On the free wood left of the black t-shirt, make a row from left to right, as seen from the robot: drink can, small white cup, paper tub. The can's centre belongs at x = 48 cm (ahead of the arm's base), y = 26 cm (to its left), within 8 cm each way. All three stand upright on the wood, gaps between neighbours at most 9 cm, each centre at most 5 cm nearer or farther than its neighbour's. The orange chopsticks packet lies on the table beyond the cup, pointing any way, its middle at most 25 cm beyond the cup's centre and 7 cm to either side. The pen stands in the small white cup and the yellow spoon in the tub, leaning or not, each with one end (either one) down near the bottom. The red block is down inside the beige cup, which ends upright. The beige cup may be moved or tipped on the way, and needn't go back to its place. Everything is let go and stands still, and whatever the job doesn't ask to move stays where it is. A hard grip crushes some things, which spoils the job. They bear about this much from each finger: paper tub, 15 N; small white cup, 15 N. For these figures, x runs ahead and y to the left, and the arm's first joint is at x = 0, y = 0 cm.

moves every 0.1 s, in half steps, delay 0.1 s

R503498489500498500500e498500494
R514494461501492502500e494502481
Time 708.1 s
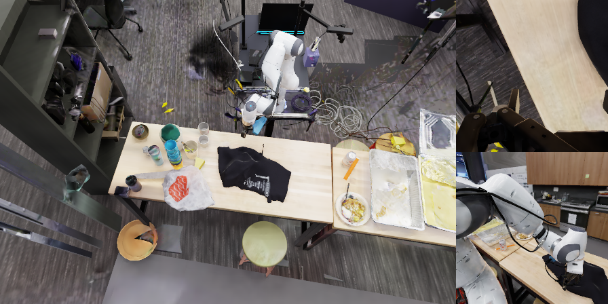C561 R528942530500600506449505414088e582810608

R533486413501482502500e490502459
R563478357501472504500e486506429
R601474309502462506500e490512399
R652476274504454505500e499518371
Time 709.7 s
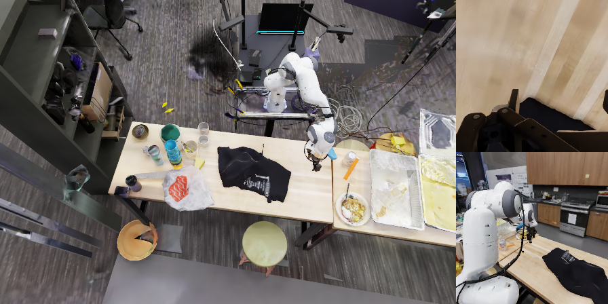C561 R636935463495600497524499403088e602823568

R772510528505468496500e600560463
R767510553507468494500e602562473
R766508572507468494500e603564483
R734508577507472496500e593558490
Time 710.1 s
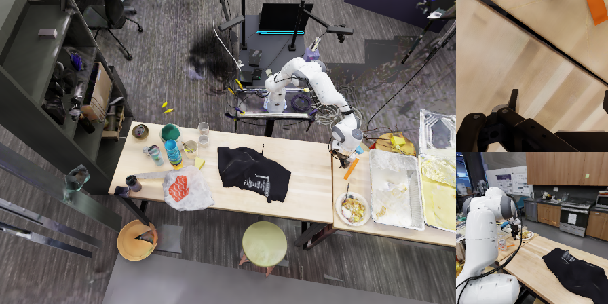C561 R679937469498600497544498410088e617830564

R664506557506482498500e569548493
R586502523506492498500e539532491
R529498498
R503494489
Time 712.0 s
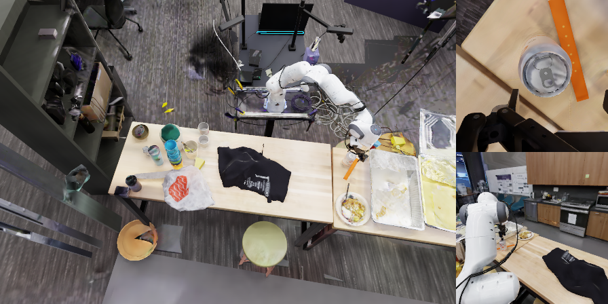C561 R705940481499600502554502416088e628837563

R507540523
R504542515496504499500
R503532512495506497500
R505528509495506497500
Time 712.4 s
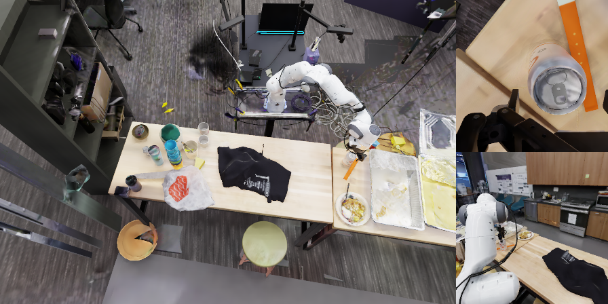C561 R705944483499600502555503416088e629838564

R504524507495506497500
R504524507495504497500
R505524505495504497500
R505526505495504497500
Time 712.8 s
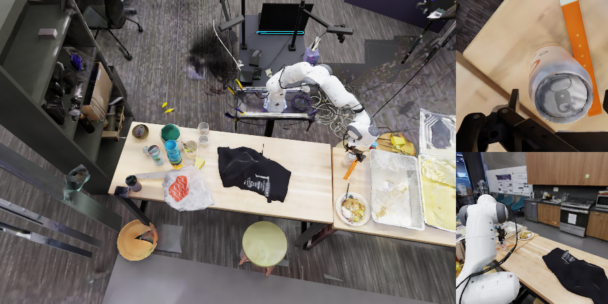C561 R705947484499600502555502416088e629839563

R505526505495504497500
R504522505495504497500
R504516505495504497500
R504510505495504497500
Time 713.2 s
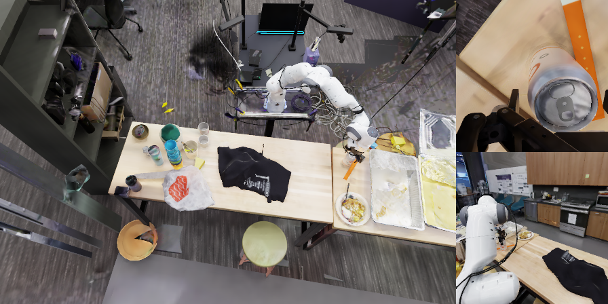C561 R706950484499600502555502416088e630840562

R504504505495504497500
R504504505495506497500
R502502506496504499500
R500500506
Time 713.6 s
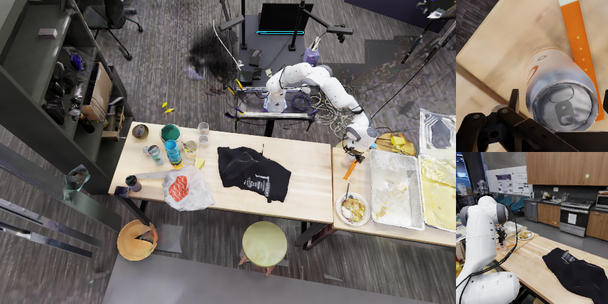C561 R706952484500600501553501415088e630840562

R497496505
R497492503
R494492502
R494492500
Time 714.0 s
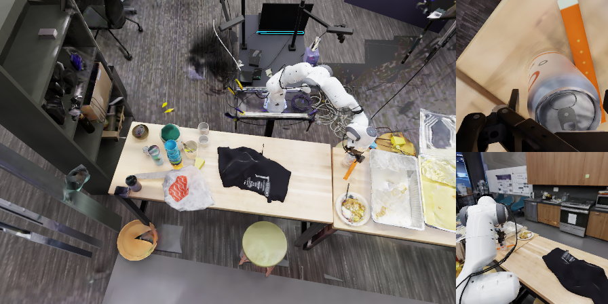C561 R707952484501600501553500415088e630839563

R494496500
R496500499
hold
hold
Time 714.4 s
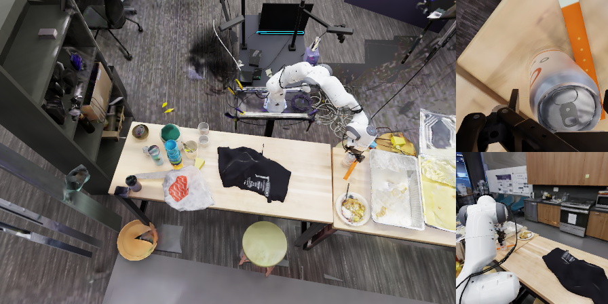C561 R706951485500600500553500415088e630839563

hold
hold
hold
R501500498500500500460
R501500498500500500460
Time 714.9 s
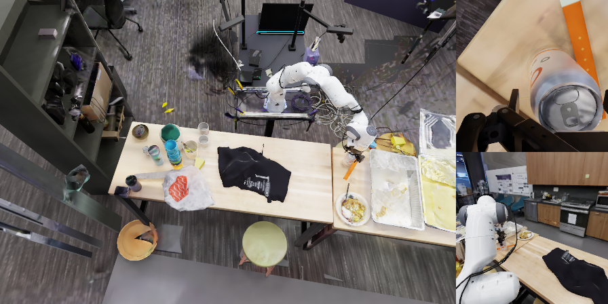C561 R706951485500600500553500415086e630839563

R501500498500500500460
R501500498500500500460
R498472499500492500460
R494444500500486500460
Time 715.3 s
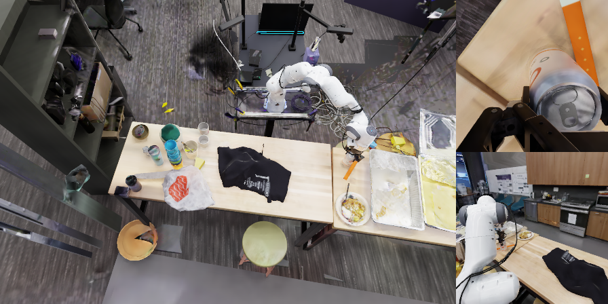C561 R706951484500600500553500415067e629838564

R469432507500476500460
R444430516502470499490
R418448526504470501490
R400466535504470501490
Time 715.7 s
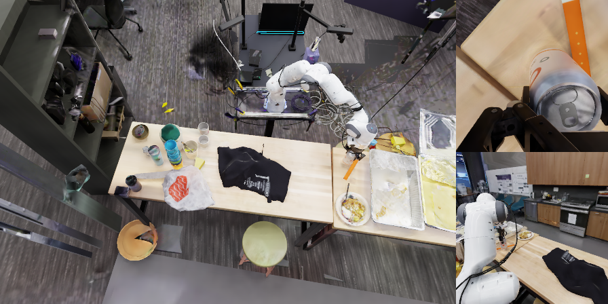C561 R703945484500600498560498420067e627835565

R395480540504470501490
R396486542502470499490
R399488541501470498490
R401486539501470498490
